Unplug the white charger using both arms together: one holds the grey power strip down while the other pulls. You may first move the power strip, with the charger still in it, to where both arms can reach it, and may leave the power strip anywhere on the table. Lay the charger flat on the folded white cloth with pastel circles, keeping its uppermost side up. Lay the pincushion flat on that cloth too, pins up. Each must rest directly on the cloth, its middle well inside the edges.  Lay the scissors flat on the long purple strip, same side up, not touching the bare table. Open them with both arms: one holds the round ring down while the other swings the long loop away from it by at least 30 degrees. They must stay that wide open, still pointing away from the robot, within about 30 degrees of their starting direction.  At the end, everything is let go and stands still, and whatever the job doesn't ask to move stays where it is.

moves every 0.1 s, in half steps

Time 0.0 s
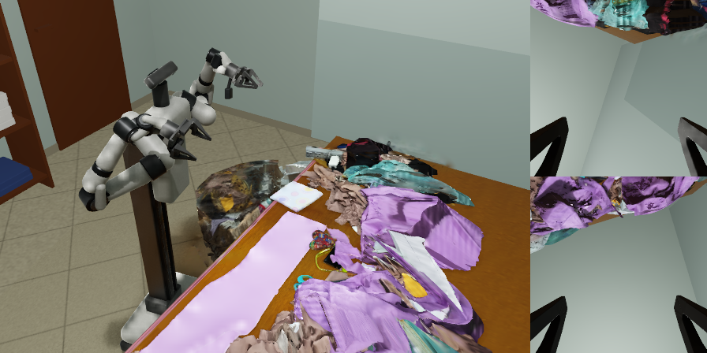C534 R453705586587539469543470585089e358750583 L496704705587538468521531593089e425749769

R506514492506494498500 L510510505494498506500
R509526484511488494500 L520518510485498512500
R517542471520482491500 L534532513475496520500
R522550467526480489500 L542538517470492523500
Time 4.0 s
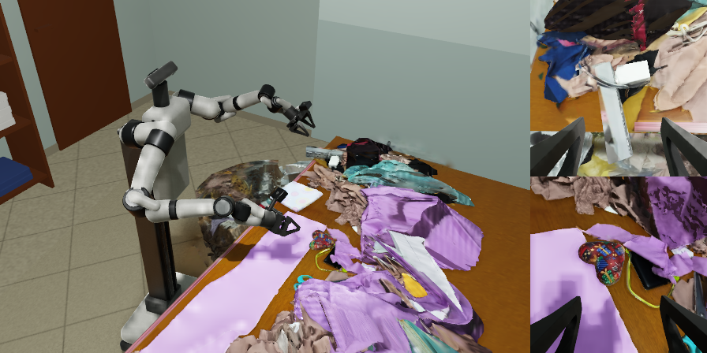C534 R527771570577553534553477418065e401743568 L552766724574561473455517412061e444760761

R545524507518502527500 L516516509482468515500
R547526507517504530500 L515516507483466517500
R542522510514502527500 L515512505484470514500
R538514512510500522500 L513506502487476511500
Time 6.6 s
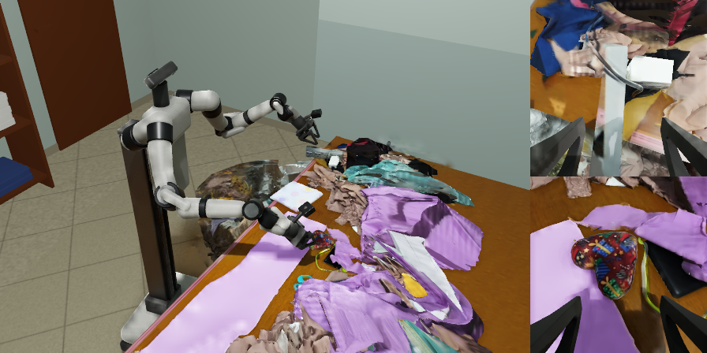C534 R540786574564566540553500415065e423744577 L560778725571568484477500403061e454770745

R512520515497502503500
R520532525496504506500
R523540522496506508500
R524538519498506505500
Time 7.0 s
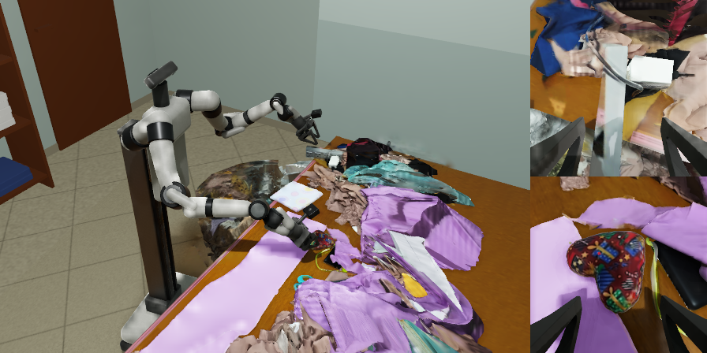C534 R543793578562569537551500414065e427746580 L560778725571568484477500403061e454770745

R523532517
R519524512
R516520509
R513512506
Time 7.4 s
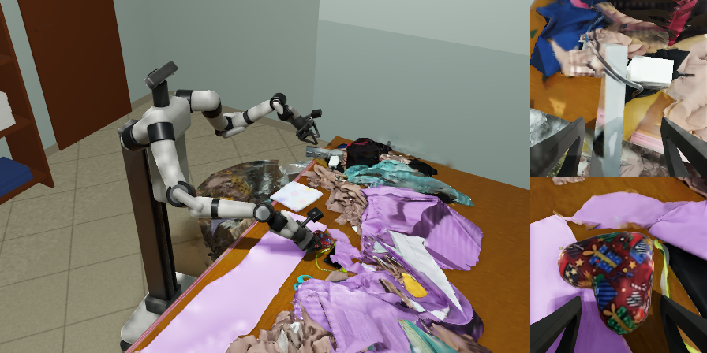C534 R546799581562570536550500414065e431748584 L560778725571568484477500403061e454770745

R511510502
R508502499500502500460
R503498497500502500460
R502494495500500500460
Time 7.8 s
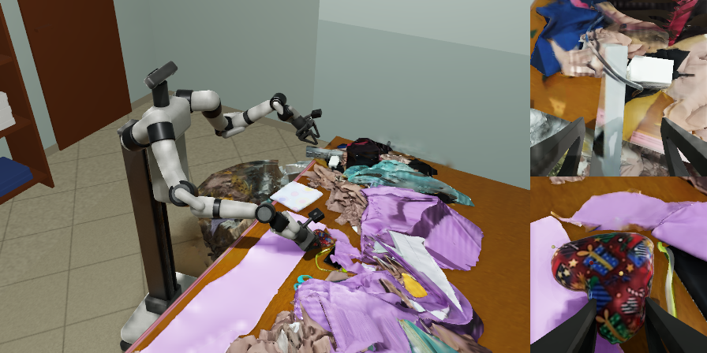C534 R547800581562570536550500414036e432748585 L560778725571568484477500403061e454770745

R501496496500500500465
R501496496500502500465
R501496497500502500465
R499490498
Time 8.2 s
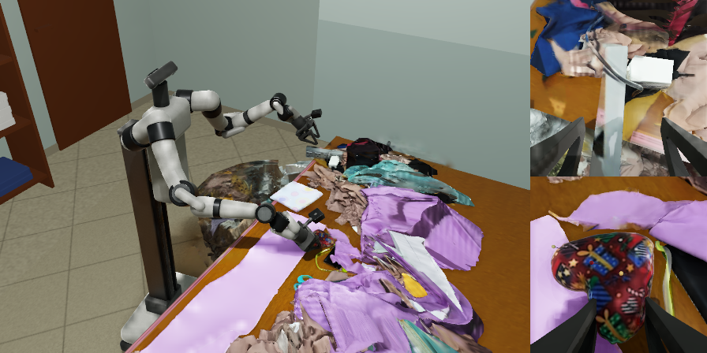C534 R547800581562570536550500413036e433747585 L560778725571568484477500403061e454770745

R499478498
R499462498
R503446501
R501448497
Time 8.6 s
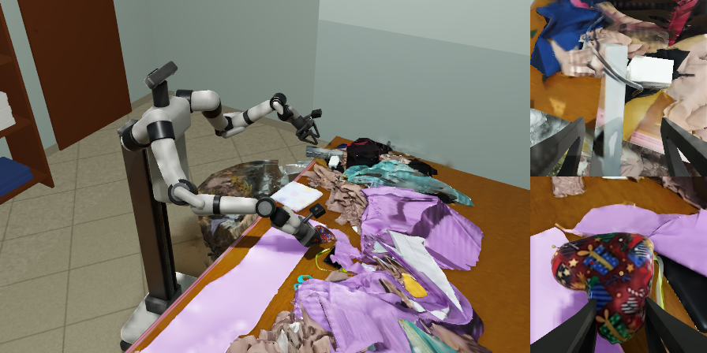C534 R548793581562570535549500413036e432746583 L560778725571568484477500403061e454770745

R502456499
R498476501
R498490501
R498498501
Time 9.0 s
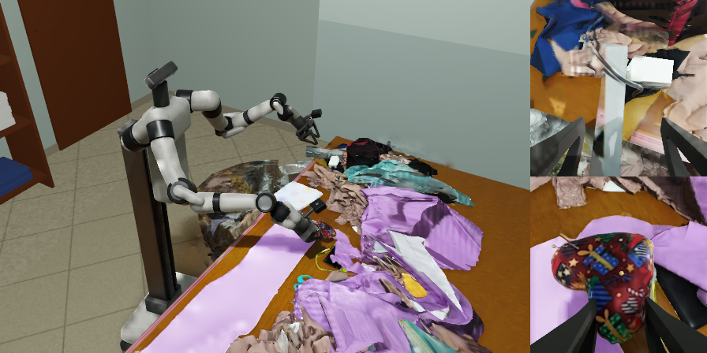C534 R548789580562570535549499413036e432744583 L560778725571568484477500403061e454770745

R499498503
R499498503
R499498503
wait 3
R498498518 L501500502
R495498538
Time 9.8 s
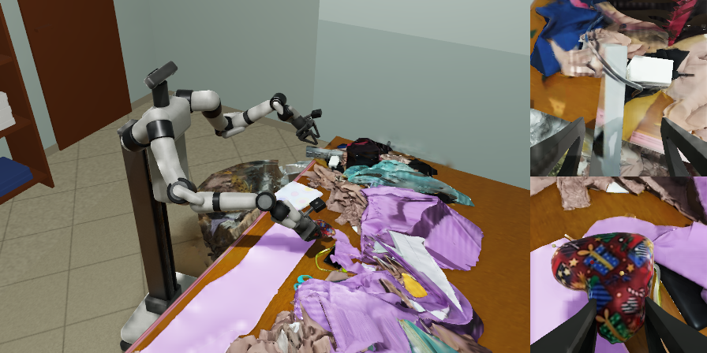C534 R548787582562570536550500413036e432744582 L560778725571568484477500403061e454770745

R495498557
R492506567
R487516571
R490508572
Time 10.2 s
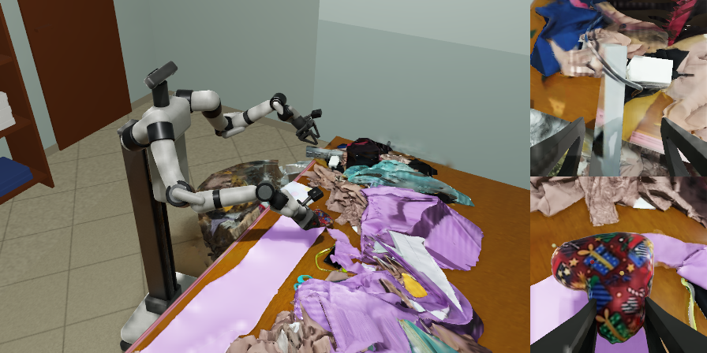C534 R547786595562570535550500413036e430747583 L560778725571568484477500403061e454770745

R491504571
R492504573
R492506577
R491504575
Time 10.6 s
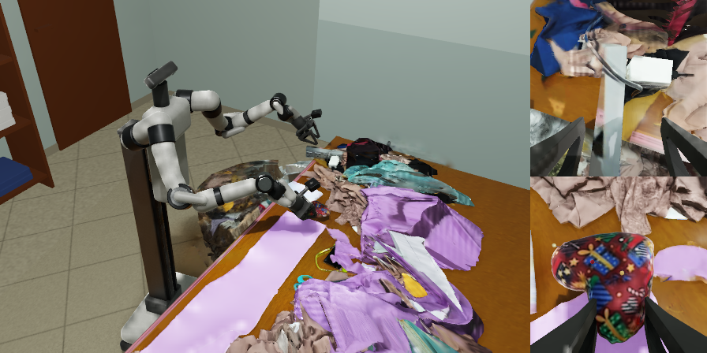C534 R545786608562570535549499413036e431752586 L560778725571568484477500403061e454770745

R491502575
R491502575
R492502577
R492502577
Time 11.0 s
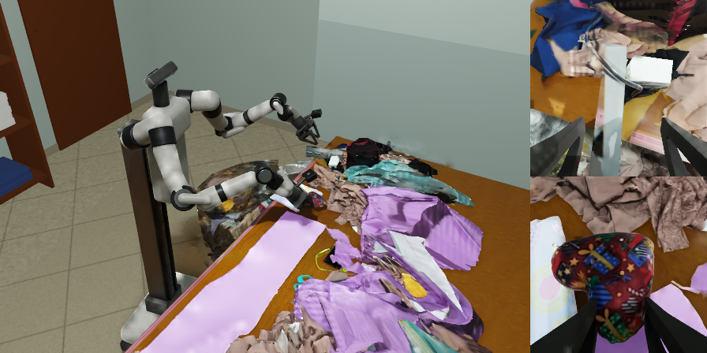C534 R543786622562570535549499413036e432756590 L560778725571568484477500403061e454770744

R494502577
R494500577 Le501506491
R491502575 L512516504501504502500e505494502
R491502575 L521532505500506506500
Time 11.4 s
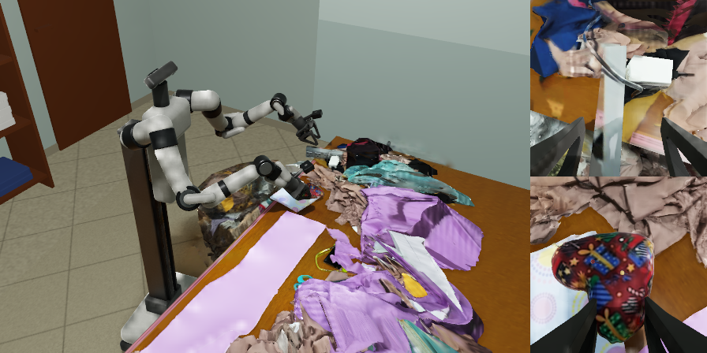C534 R542786637562570535550500413035e434761597 L561780725570569482476500403061e454770745

R493516568 L532546512503508508500
R493526564 L534554511503510508500
R496540537 L526550508503506503500
R500544519 L517544507
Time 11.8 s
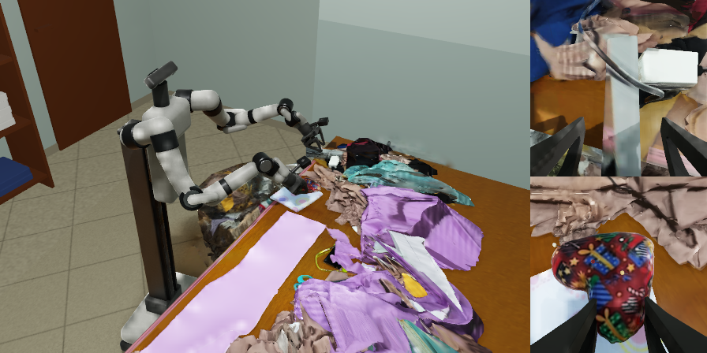C534 R540790649561570537551501414035e435765602 L567789727567571480471500404061e456766748

R503538501 L508532499
R501530497 L504530501
R501516497497502499522 L503514501501502502460
R503508497497502499522 L500512500501502502460
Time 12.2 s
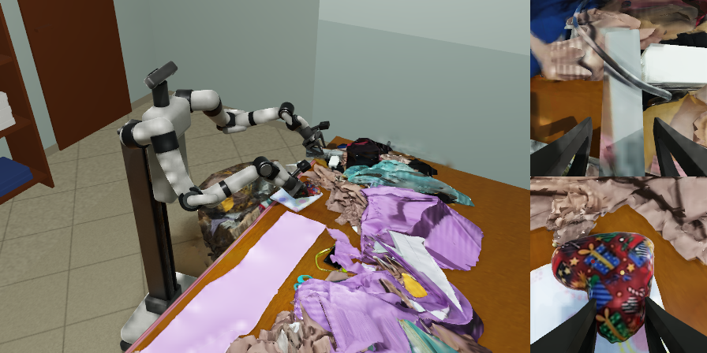C534 R540794649562570537551501414044e434766603 L568793727567572479471500404040e456766748

R501506497499502498520 L500504500501500502460
R501506496e494510506 L500502500500500500472
R501506497 L500502500500500500472
R500506500 L500502500500500500472
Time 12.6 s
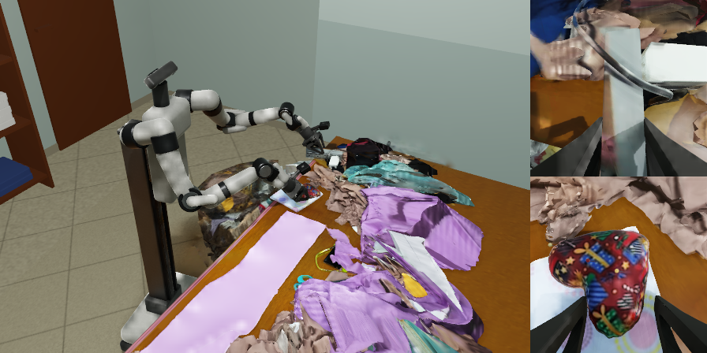C534 R540796648562570535550500413055e434767604 L568793727567572479471500404030e456766748

hold
R492484494 L498486501
R481470488 L499470503
R472450482 L500452500
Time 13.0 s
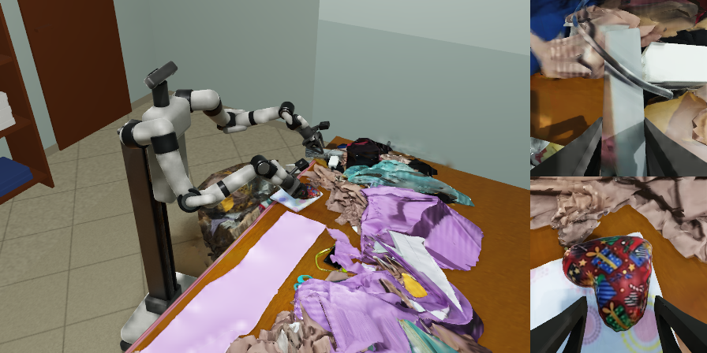C534 R538791648562569536551500414055e433767603 L567793727565573480471499404030e457765748

R470446475 L502432499
R474446480 L508418497
R479450482 L511418496500500494490
R489472487 L508446499
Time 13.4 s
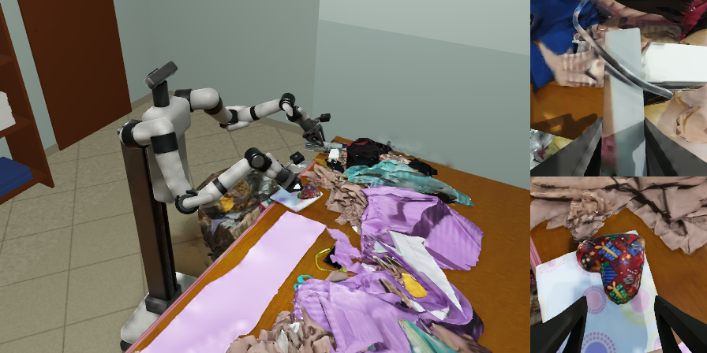C534 R533782646562570537550501414055e432767600 L567783727564574480471499404030e459762748

R497490492 L506470498e505488509
R499500496 L504484499
R498500494 L504488501
R498500494 L504490501
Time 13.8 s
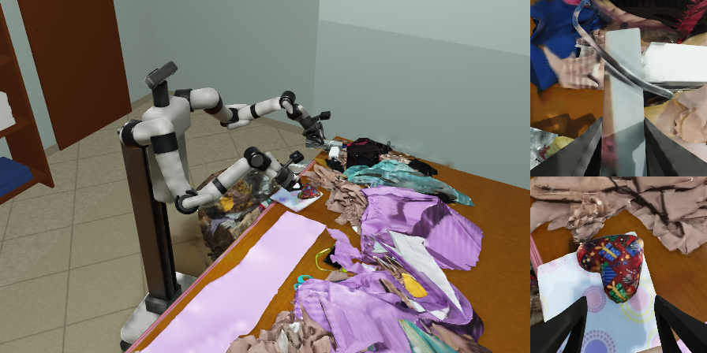C534 R533782645562570537550501414055e432767600 L567781727565574480471499404030e460761748

R498502494 L504490499
R501500497 L504492499
L502494499
L502494499
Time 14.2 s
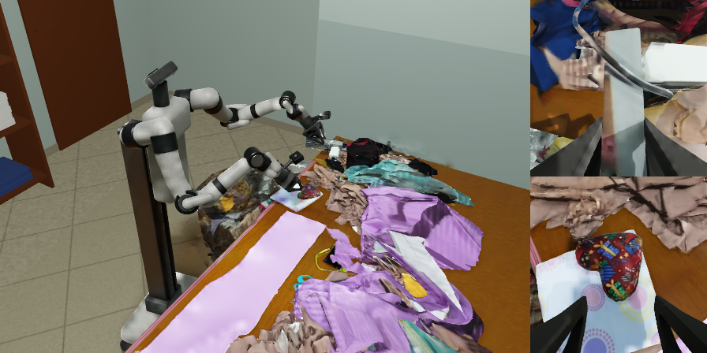C534 R533782645562570536550501413055e431767600 L567781727565573480471499404030e460761749

L502496499
L502496499
hold
hold
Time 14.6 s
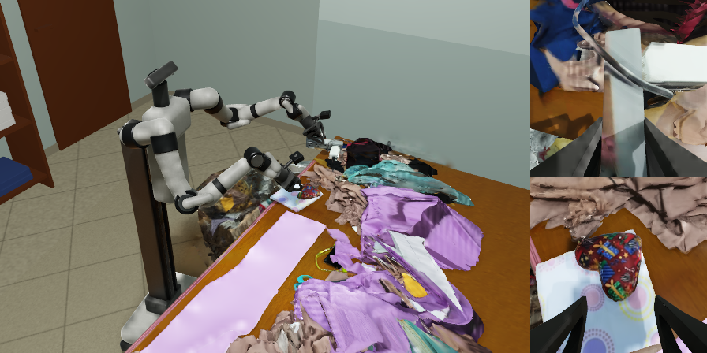C534 R533782645562570536550501413055e431766599 L567780727565573480471499404030e460761749

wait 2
R491496482499498498509 L495498480500506500490
R483494466499498498509 L488494462500512500490
R476492445500498500506 L483488440499518498490
R469492443 L478490427500522500490
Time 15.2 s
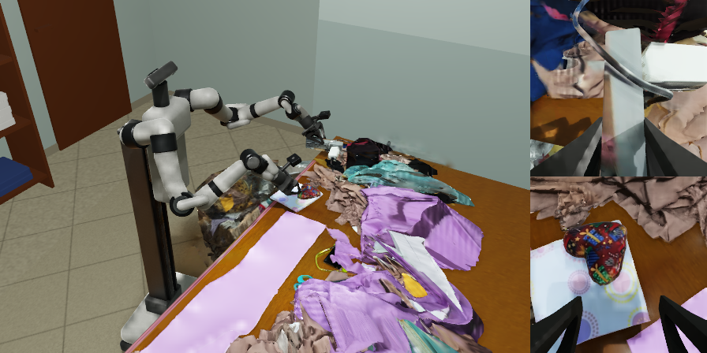C534 R530780636562570535550499413063e427765594 L566778720565572475464500407030e460760749

R467490437502498499500 L475494424501522502490
R468490439503496497500 L476492426501522502490
R466498440e449478446 L477486425498522501490e509480507
R465502438e447474447 L477486425498524501490e510478509
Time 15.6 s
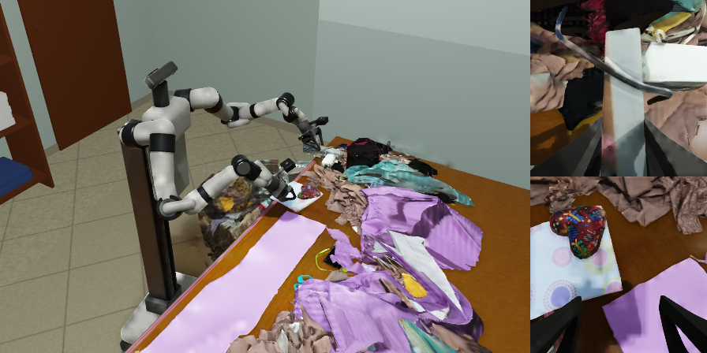C534 R524777623564568536550499414063e418762584 L561777704559573465450499413030e462759749

R466502434 L481486430501520497490
R469500437502498499500 L483486428501520497490
R468508439502500499500 L483486428501518497490
R468512439 L480488426499518498490
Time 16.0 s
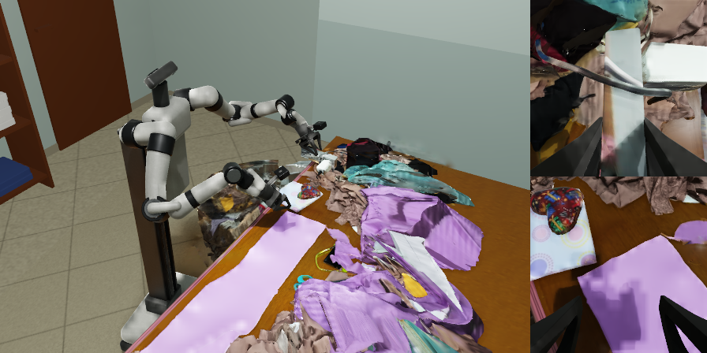C534 R519776609565567535549498413063e409758577 L557775691555573458439500421030e464756748

R468516441503500501500 L480492426499516498490e517490488
R470516439503502501500 L480496426500514500490e518490485
R470520441 L480496426500512500490
R471522442503502503500e455480480 L483496428499510498490
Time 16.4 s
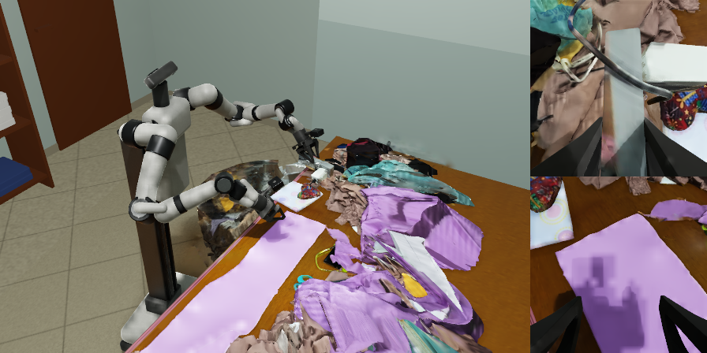C534 R514778596566567534547498412063e399756573 L553775676550573453432500427030e467755745

R474524446e460480483 L483498428500510500490
R477522447501504502500 L481498428500512500490
R479522454 L481500428500512500490
R482520468503502503500 L484500431500510500490
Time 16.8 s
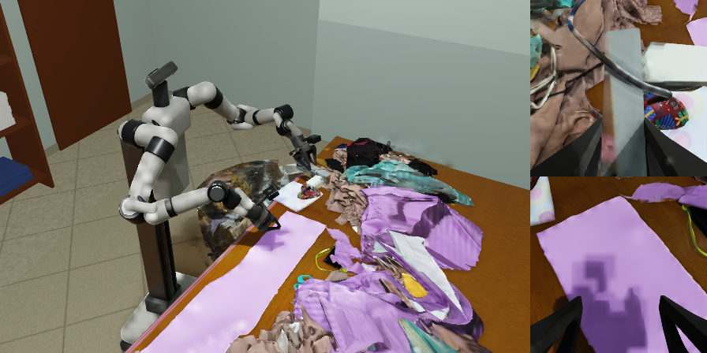C534 R510780585567567532545498411063e393754571 L549774662546572448426500433030e471756738

R486516473 L483500430500510500490
R487514477 L481500428500510500490
R489512483503500501500 L481500428502510499490
R491512486 L483500428500510500490
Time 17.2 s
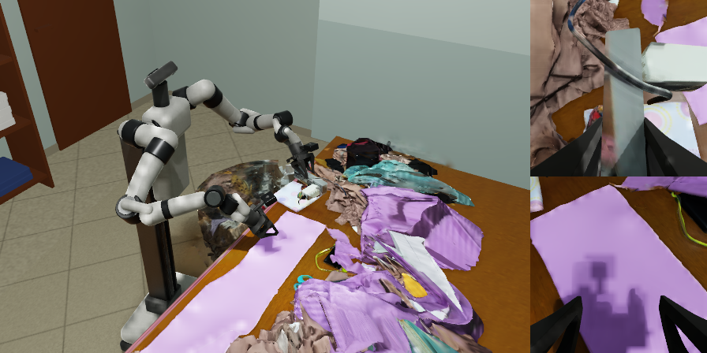C534 R508782580567567531543498410063e391753570 L545775647542572445421499439030e474756731

R492510490 L483500428500510500490
R494508489503500501500 L481500428500510500490
R494508489 L479498425499512498490
R493508492e492490494 L482496426499512498490
